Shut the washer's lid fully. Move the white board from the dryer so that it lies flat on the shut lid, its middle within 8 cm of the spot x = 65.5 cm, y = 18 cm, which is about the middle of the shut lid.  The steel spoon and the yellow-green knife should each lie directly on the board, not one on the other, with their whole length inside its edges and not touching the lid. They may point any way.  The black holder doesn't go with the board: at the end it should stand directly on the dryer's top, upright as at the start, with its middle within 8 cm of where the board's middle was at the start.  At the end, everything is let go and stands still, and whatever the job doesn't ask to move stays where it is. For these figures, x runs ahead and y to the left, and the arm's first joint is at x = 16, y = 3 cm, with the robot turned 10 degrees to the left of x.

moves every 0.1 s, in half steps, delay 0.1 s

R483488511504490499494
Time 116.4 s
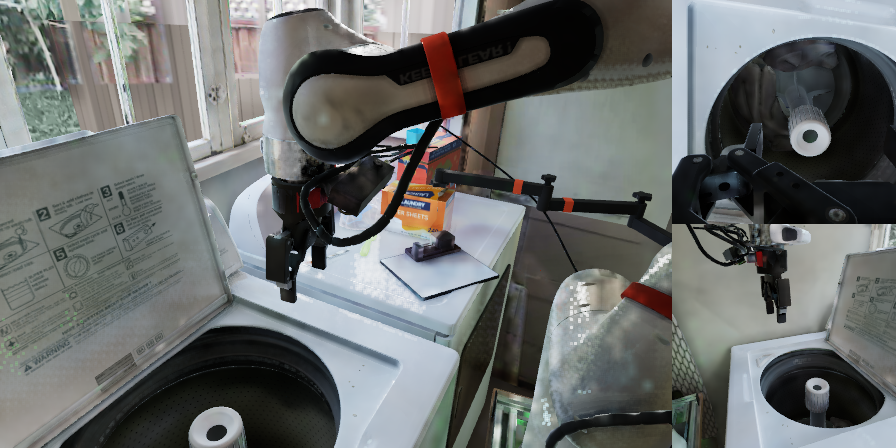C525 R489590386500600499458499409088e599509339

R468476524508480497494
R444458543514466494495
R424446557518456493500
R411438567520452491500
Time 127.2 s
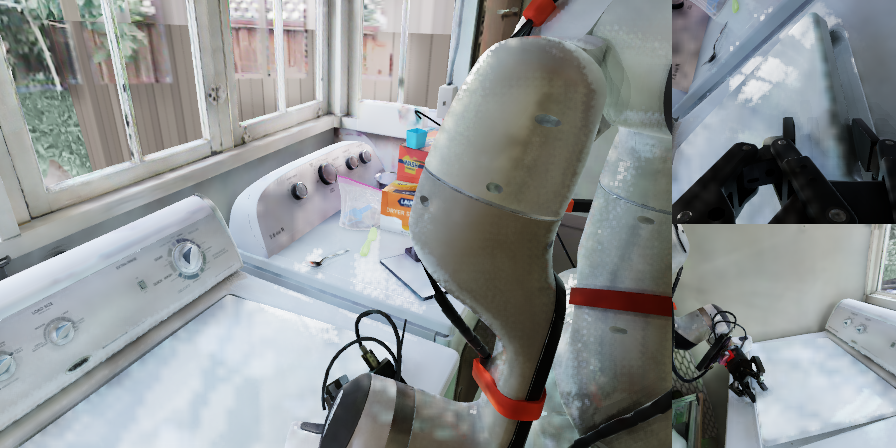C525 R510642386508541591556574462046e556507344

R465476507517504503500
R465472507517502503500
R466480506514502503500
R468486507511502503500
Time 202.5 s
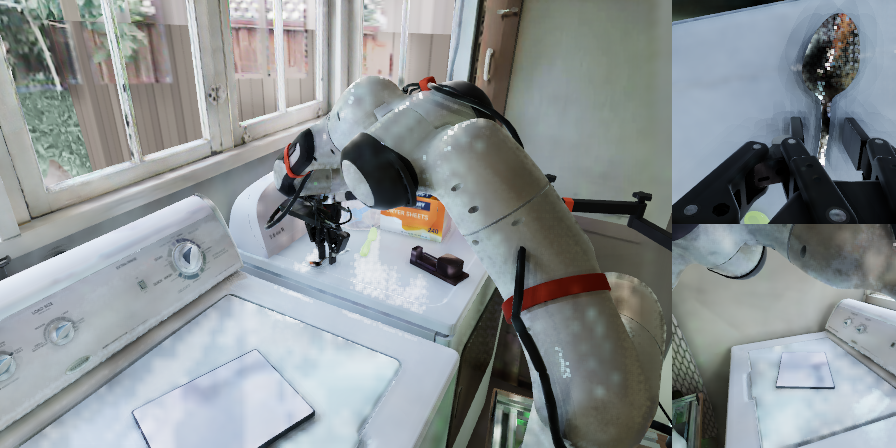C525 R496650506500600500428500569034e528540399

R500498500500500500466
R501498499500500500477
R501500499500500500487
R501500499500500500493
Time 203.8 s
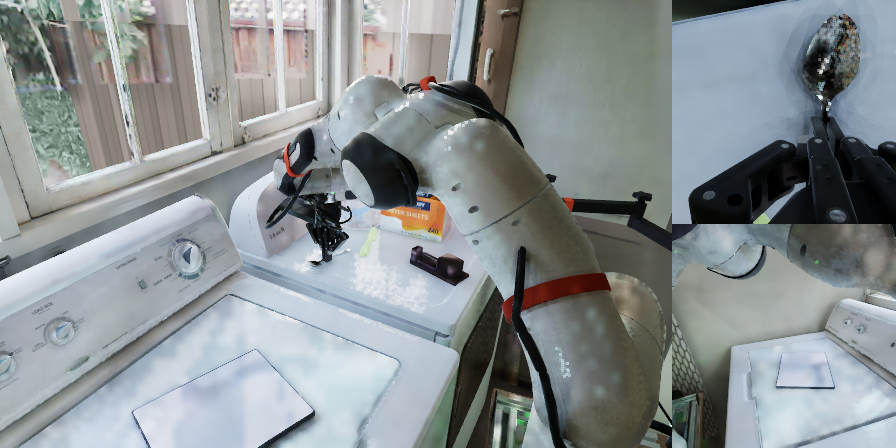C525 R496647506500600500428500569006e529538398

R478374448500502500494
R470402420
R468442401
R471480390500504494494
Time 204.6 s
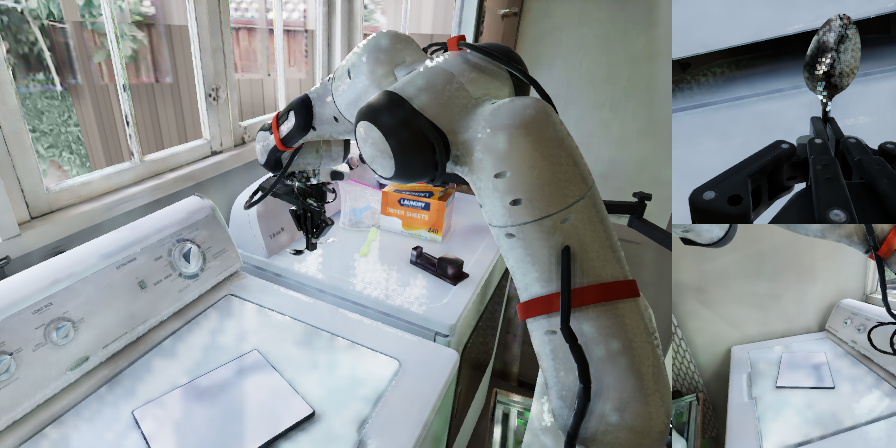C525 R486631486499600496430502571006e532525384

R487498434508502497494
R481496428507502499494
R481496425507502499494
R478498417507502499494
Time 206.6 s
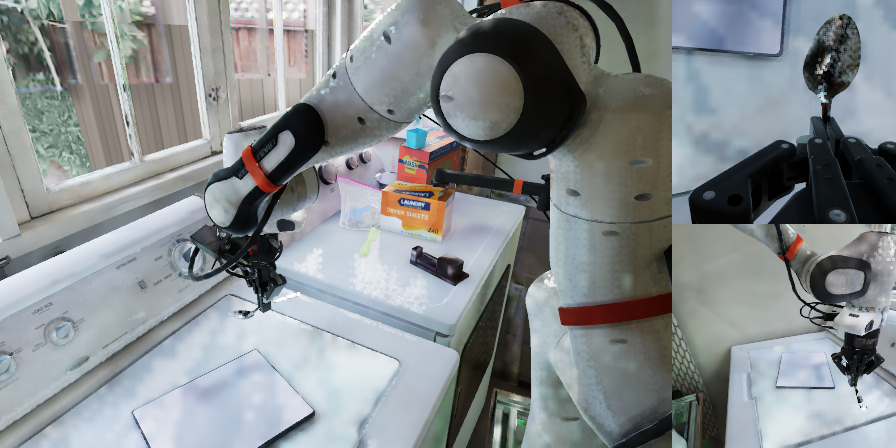C525 R465633430502600497434504575006e544512363

R473496437507502504494
R473496434507502504494
R471496432507502504494
R467498422507502504494
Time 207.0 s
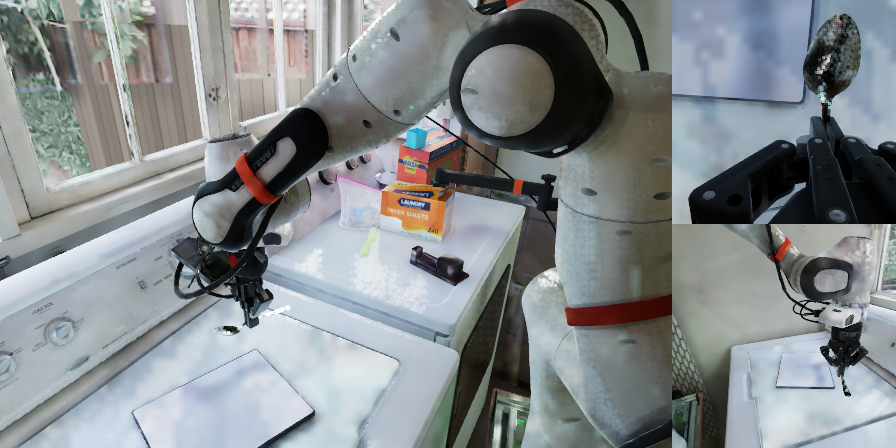C525 R461633419502600497435504576006e546511361

R471498438507500504494
R470498434507500504494
R468498432507502504494
R466498424507502504494
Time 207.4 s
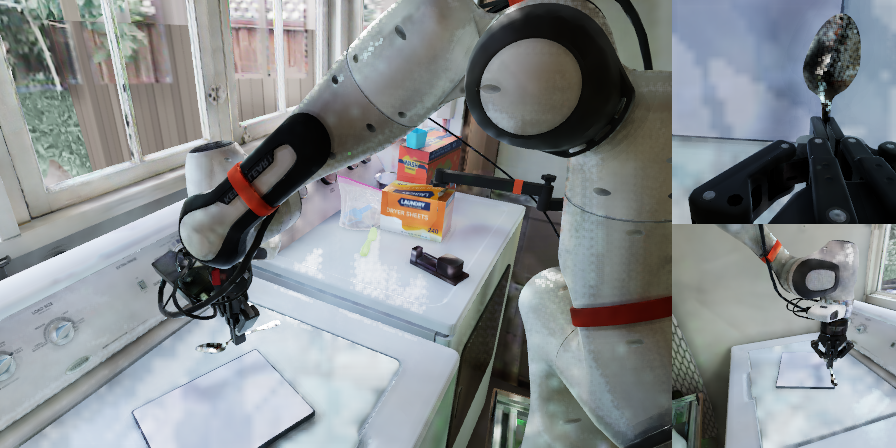C525 R456633408502600497436504577006e546510359

R470498439507502504494
R470506437507502504494
R470514442507502504494
R471518444507502504494
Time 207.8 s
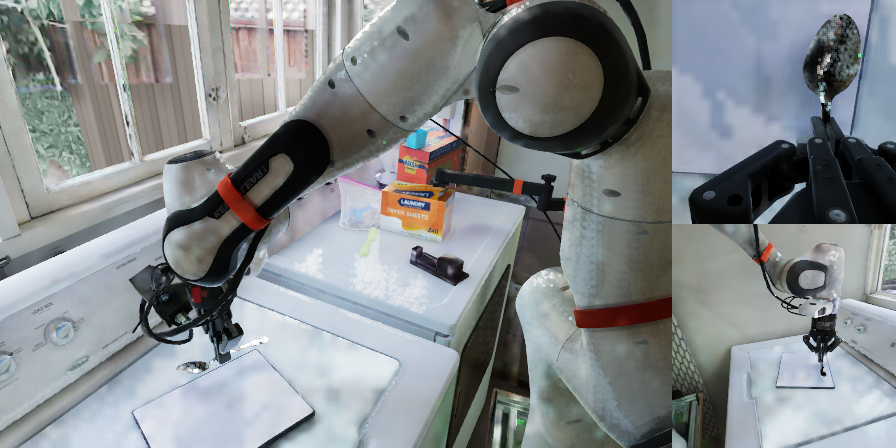C525 R452634397502600496437504578006e546510357

R474518452507500504494
R479528470507500504494
R483534489509500503494
R487538499507502504494
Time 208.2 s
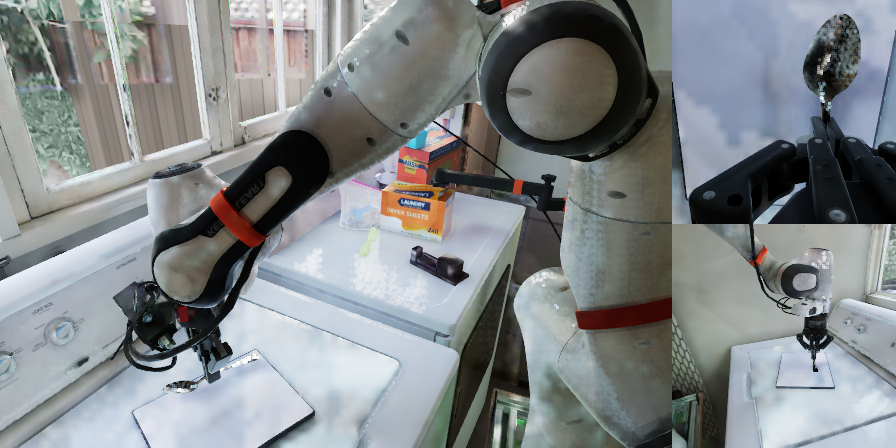C525 R450636390502600497437504577006e545510355

R487538501507502504494
R486534500507502504494
R484530499504502504494
R483528497
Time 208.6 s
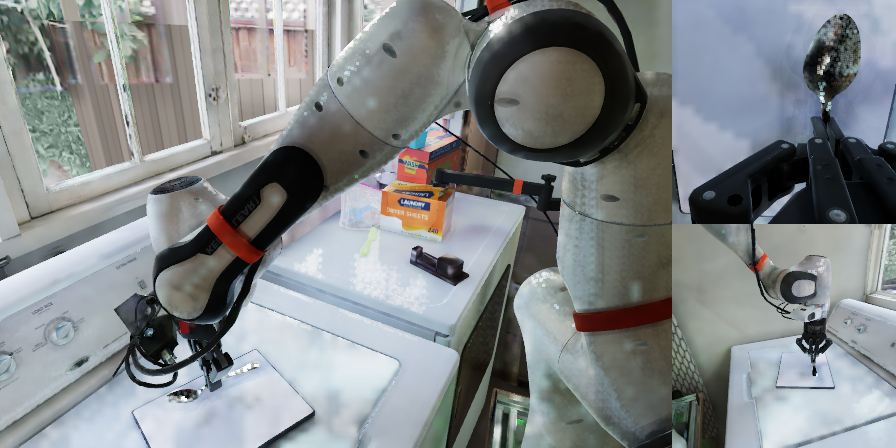C525 R450640390503600499437503578006e543511355

R482528496
R483524497503500506494
R483520497503500506494
R484514499503500506494
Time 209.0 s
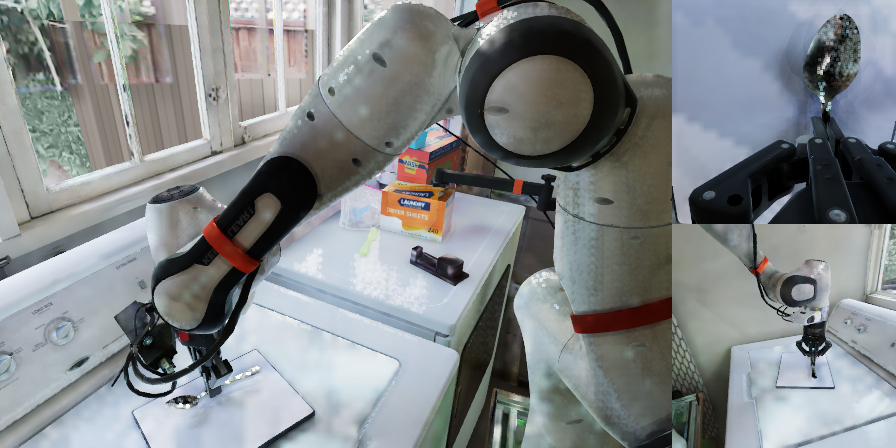C525 R450643390503600499437503578006e541512354

R486510500503500506494
R486508500503500506494
R486508500503500506494
R490508499
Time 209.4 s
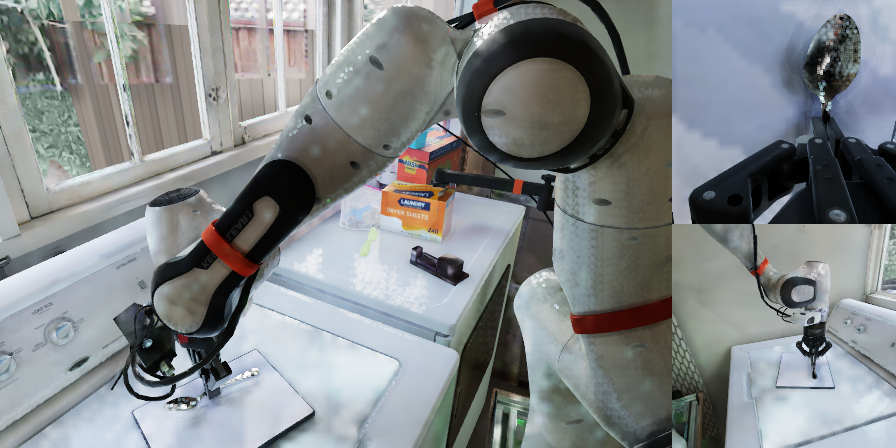C525 R449643390501600499437501578006e540512354

R493506499
R496504499
hold
hold
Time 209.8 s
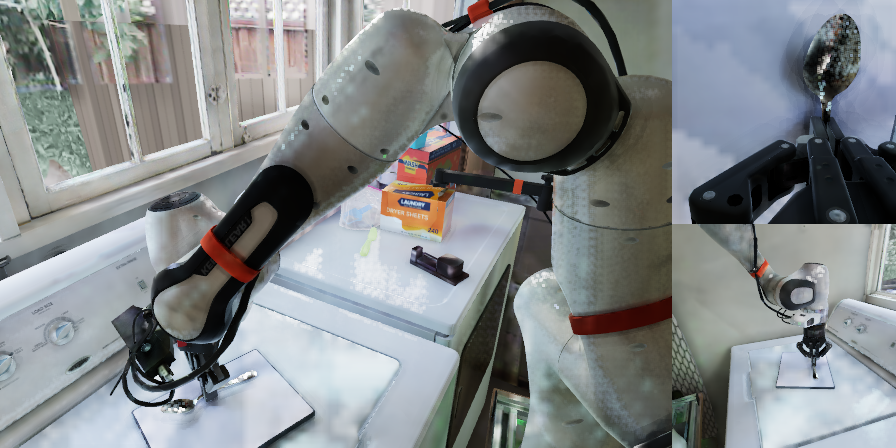C525 R448644389500600500437500578006e540512354

hold
hold
R500498500500500500530
R500498500500500500530
R500498500500500500529
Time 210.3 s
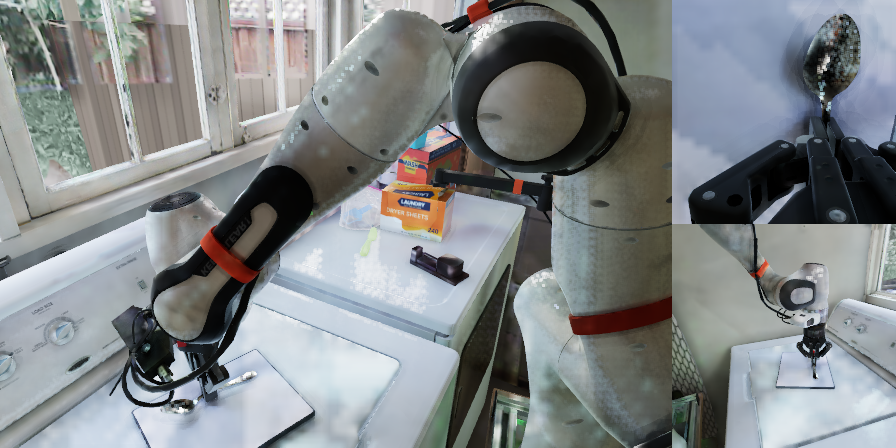C525 R448644389500600500437500578016e540512354

R500498500500500500519
R500498500500500500510
hold
hold
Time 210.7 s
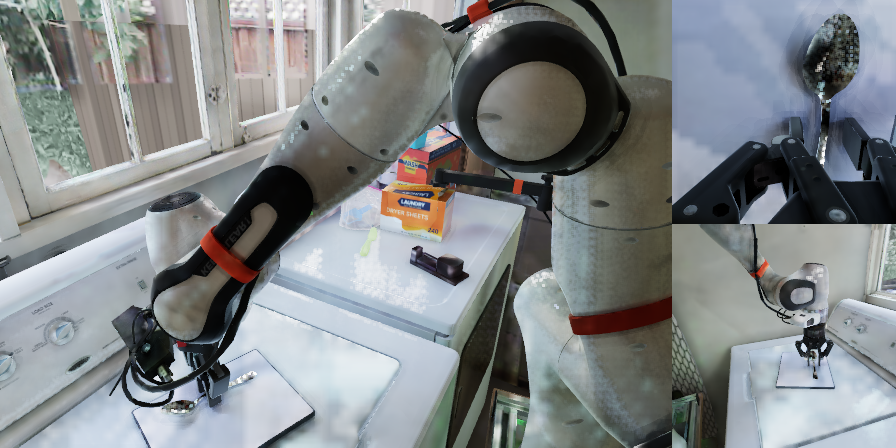C525 R448644389500600500437500578036e541512354

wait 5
R503460506
R506422511
R520414537499496499500
R541420561500492497500
R556436580501490496500
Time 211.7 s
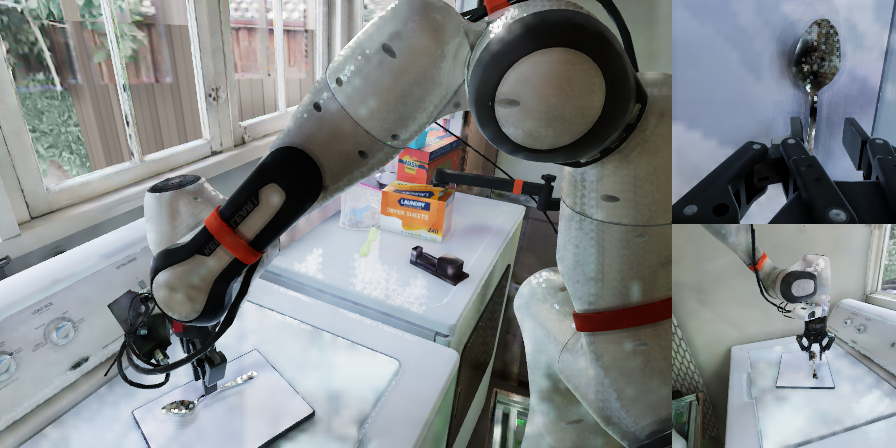C525 R448635392498600499438499578036e545510355

R551462568500488494500
R556482569501486493500
R558496569501484493500
R563504579501484493500
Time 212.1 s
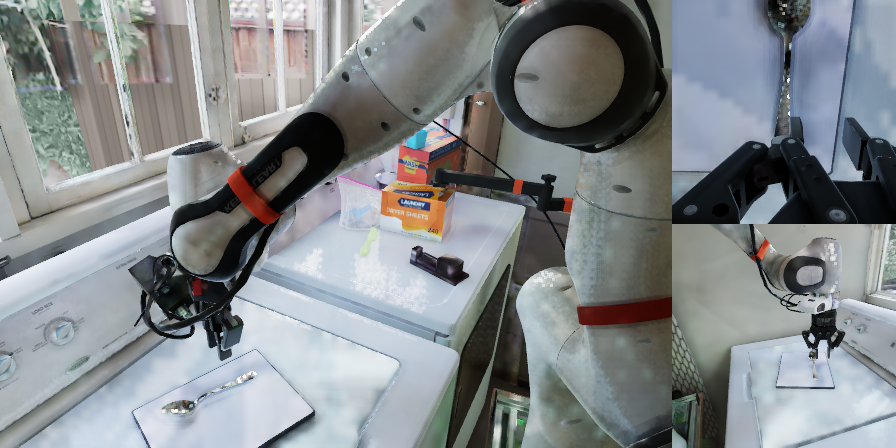C525 R453630403497600500435499576036e550509358

R557504568501486493500
R558502572500484494500
R560500573500484494500
R564500580500482494500
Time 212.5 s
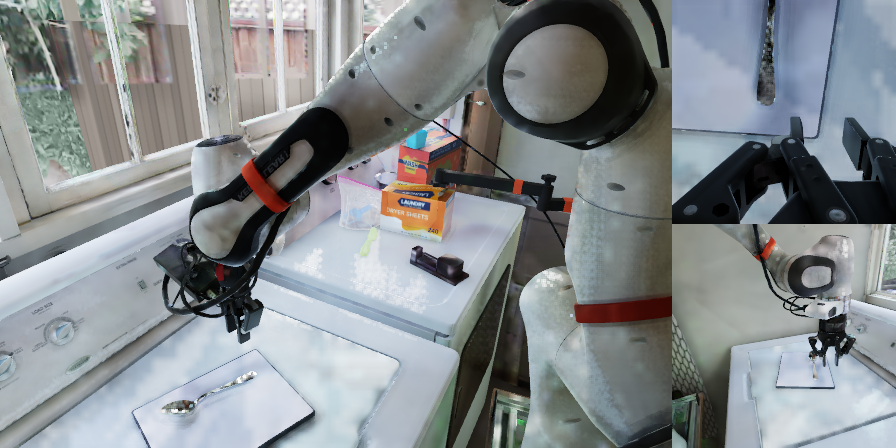C525 R459631414498600500432499573036e551509360

R556502566500484494500
R557502568500484494500
R556502569500484494500
R558504577499484496500
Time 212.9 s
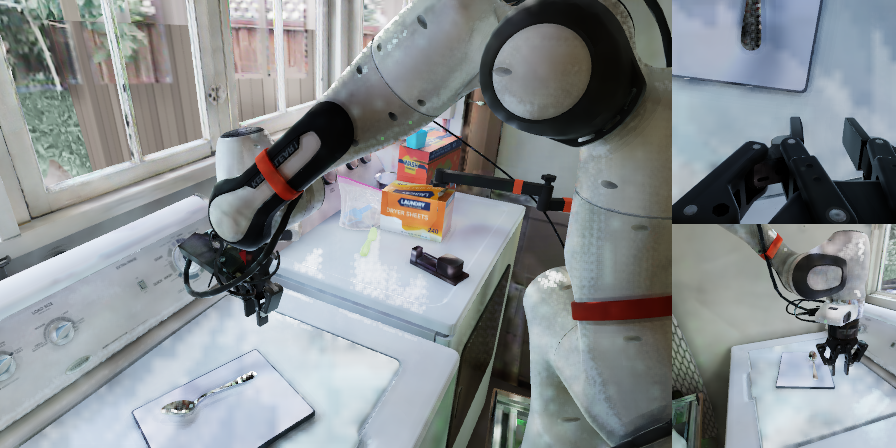C525 R465630424498600500429499570036e552509362

R551504568499486496500
R551504570499486496500
R549506573499486496500
R549506582499484496500
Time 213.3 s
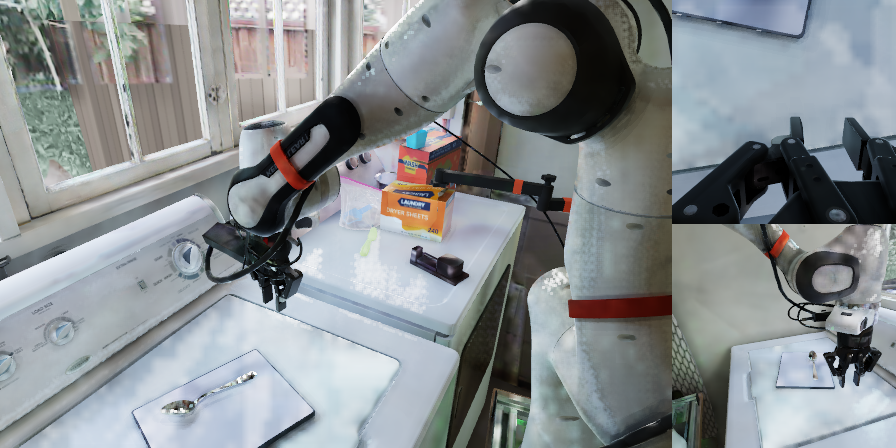C525 R473630435498600501425498566036e552509364

R537506570499486496500
R537508576499486496500
R537508579497486494500
R543508587497484494500
